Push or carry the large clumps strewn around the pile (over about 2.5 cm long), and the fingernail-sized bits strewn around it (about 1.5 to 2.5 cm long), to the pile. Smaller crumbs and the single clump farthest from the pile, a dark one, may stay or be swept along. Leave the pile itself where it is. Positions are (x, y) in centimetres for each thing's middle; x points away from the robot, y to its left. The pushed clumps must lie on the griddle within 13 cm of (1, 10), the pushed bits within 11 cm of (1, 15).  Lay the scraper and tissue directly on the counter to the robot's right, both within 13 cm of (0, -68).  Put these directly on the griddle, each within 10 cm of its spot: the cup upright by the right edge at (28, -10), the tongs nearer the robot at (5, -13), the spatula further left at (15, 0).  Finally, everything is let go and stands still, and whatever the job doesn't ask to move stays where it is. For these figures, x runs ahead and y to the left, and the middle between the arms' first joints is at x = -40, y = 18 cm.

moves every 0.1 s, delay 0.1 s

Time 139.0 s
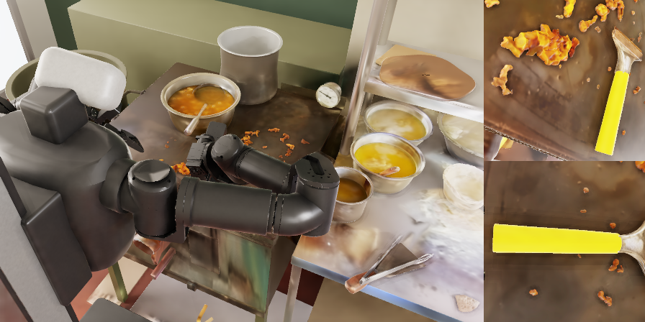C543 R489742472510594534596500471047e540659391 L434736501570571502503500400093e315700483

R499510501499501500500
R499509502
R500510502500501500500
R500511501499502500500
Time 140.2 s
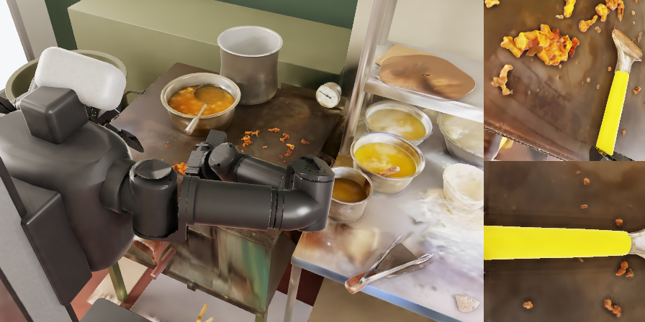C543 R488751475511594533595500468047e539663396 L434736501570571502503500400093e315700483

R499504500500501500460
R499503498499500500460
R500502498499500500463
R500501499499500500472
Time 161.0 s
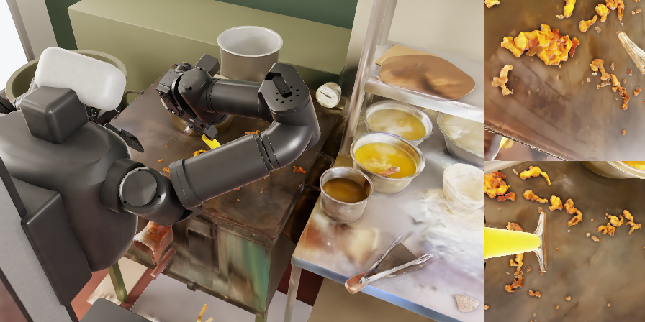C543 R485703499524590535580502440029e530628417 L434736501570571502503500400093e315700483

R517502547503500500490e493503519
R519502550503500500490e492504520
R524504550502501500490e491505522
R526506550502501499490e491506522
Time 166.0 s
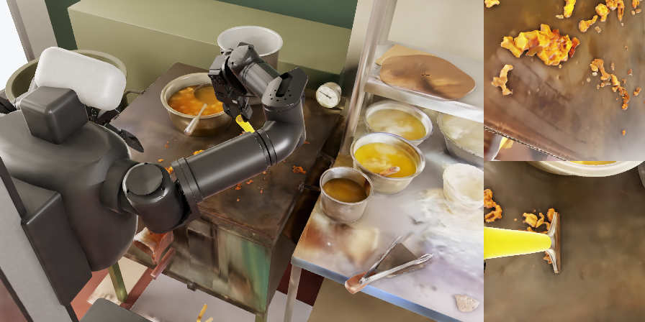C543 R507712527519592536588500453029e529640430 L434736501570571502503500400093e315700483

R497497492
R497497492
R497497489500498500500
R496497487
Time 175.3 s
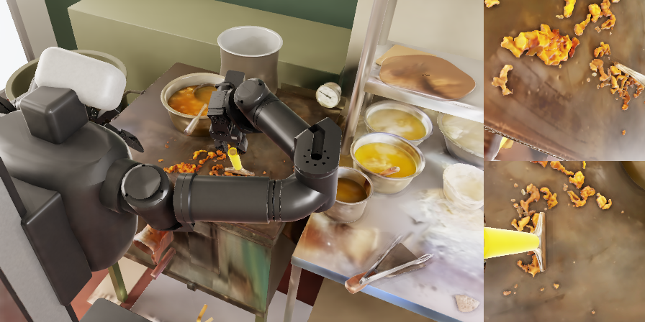C543 R501709485510591539597500477029e539644392 L434736501570571502503500400093e315700483

R501492500
R501486501
R502483502
R502490501
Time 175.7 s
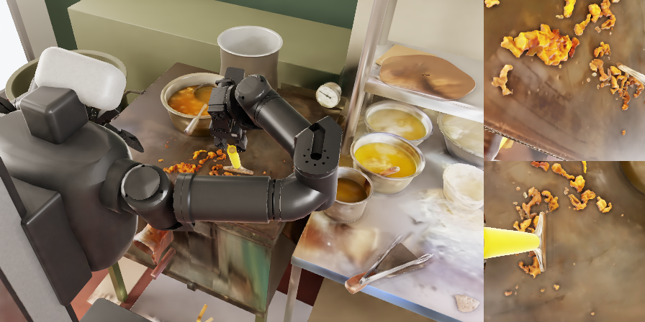C543 R501705485509592539597500477029e539643392 L434736501570571502503500400093e315700483

R502496501
hold
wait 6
R500501510e500499507
R499505535503500501490e498497525
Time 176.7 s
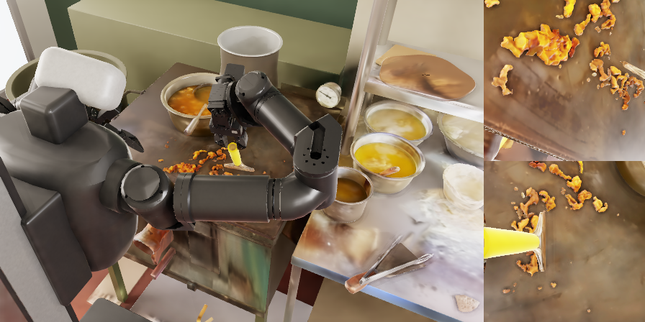C543 R502704487510591540597499477029e538642396 L434736501570571502503500400093e315700483

R495511561506498502490e495496543
R491516573506497502490e491498553
R488518567505497502490e489502551
R489514544504498501490e491504534
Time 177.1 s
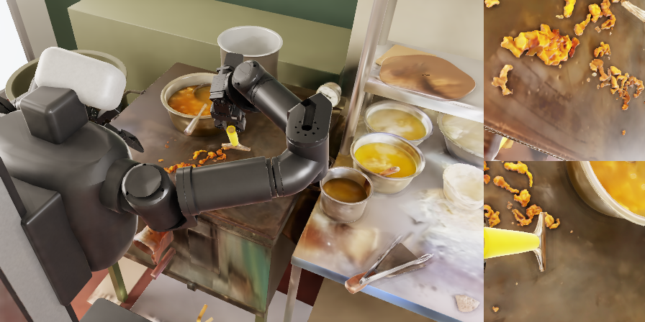C543 R499708514506587548598504481029e537641410 L434736501570571502503500400093e315700483

R495507517e496502513
R498502503
hold
hold
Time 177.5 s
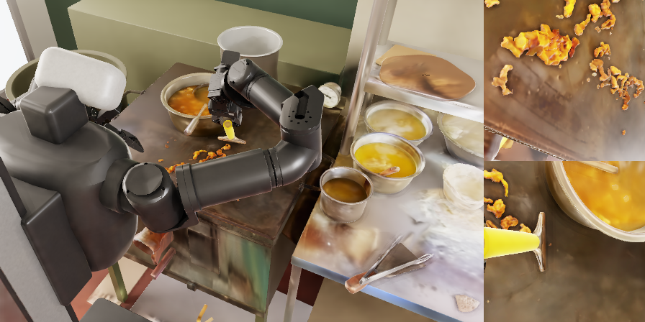C543 R498710519506586550598504481029e534641418 L434736501570571502503500400093e315700483

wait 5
R501503505494496499508
R503505510488492497500
R503502511492495497500
R502501499497499498500
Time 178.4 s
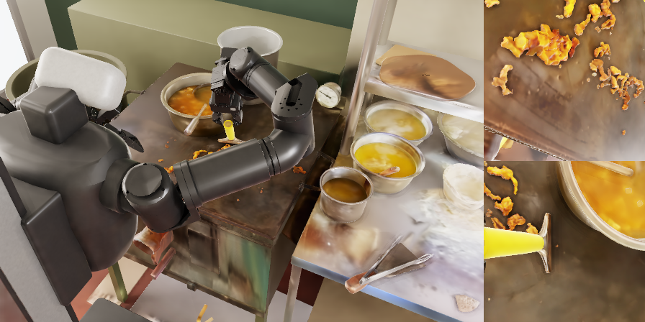C543 R498711522505591542599500488029e532639423 L434736501570571502503500400093e315700483

R500502487
R499502483
R499502484
R499501484
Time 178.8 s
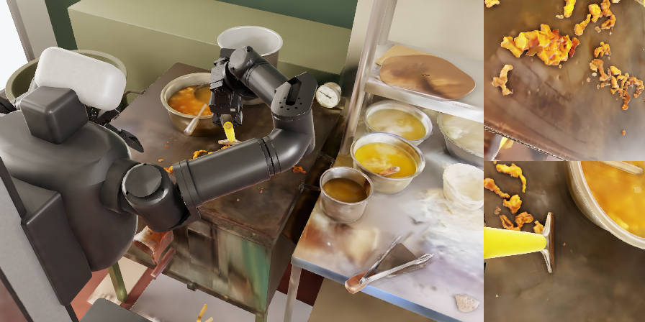C543 R498711517505591541599499489029e532638421 L434736501570571502503500400093e315700483

R499501487
R499501488
R499501486
R499501484
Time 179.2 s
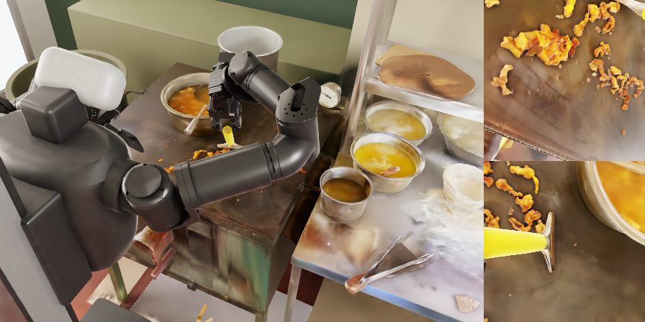C543 R497711512505591541599499489029e534639417 L434736501570571502503500400093e315700483

R499501484
R499500484
R499500487
R499501488
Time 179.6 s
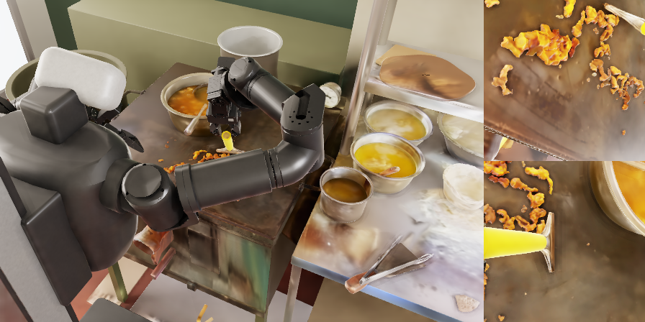C543 R497711506505591541599499489029e536640412 L434736501570571502503500400093e315700483

R499501487
R499501486
R499501487
R499501488
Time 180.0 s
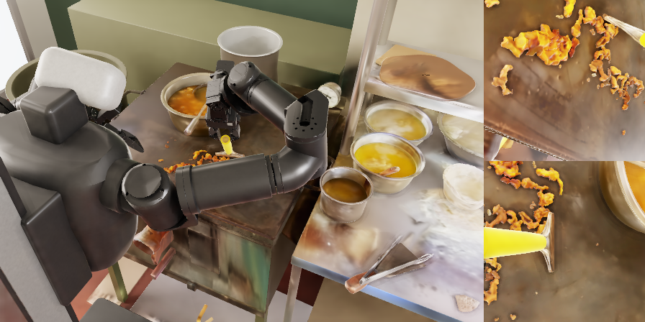C543 R496711501505591541599499489029e537640409 L434736501570571502503500400093e315700483

R499501489
R499501490
R500501492
R501500498
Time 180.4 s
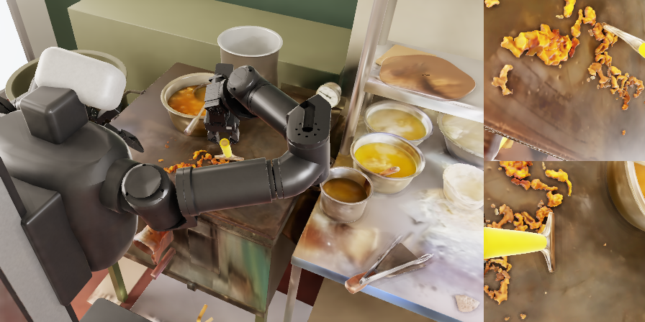C543 R495711498505591541599499489029e537641406 L434736501570571502503500400093e315700483

R501499502
R501498504
R500498504
R500498504
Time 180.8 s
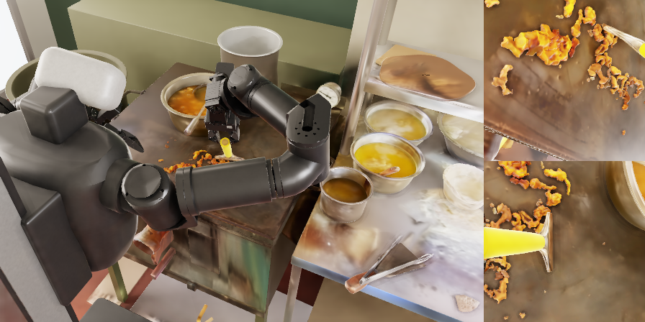C543 R496710499505591541599499488029e537640407 L434736501570571502503500400093e315700483

R500499503
R500499502
R500499502
R500498502
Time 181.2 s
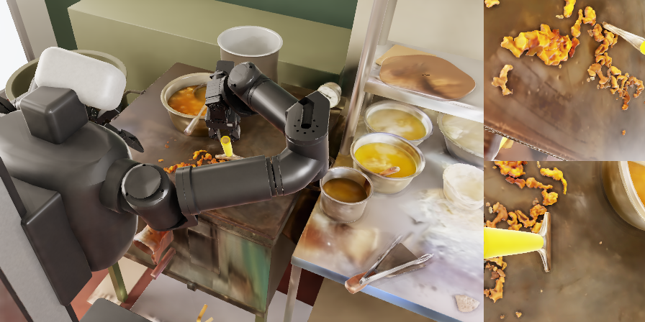C543 R496710500506591540599499488029e537640408 L434736501570571502503500400093e315700483

R500498502
R499498502
R499499502
R499499502
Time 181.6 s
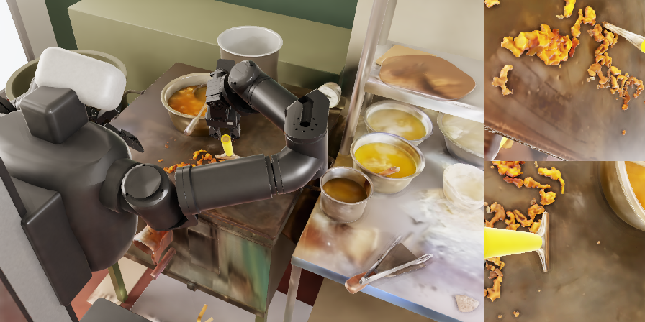C543 R496710501506591540599499488029e537640409 L434736501570571502503500400093e315700483

R499498502
R499498502
R500498502
R500498502
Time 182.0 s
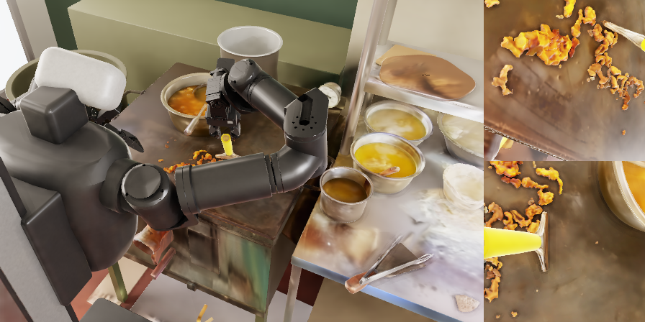C543 R497709502506591540599499488029e536639409 L434736501570571502503500400093e315700483

R499498502
R499498502
R499498502
R499498501
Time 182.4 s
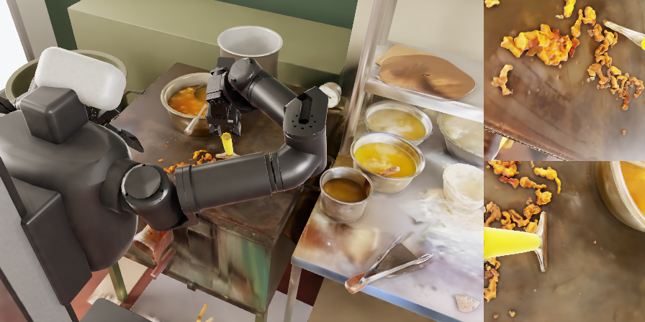C543 R497709503506591540599499488029e536639410 L434736501570571502503500400093e315700483

hold
hold
hold
hold
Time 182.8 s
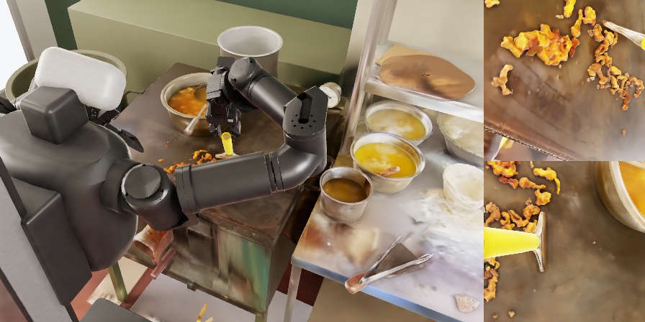C543 R497709503506591540599499488029e536639410 L434736501570571502503500400093e315700483

hold
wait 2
R500499500500500501490
hold
R500493500
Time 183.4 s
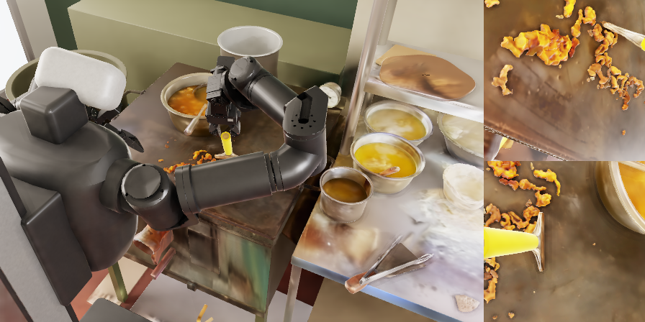C543 R496708503505591540599500489029e536639410 L434736501570571502503500400093e315700483

R501487500
R502484501
R501490501
R500496501
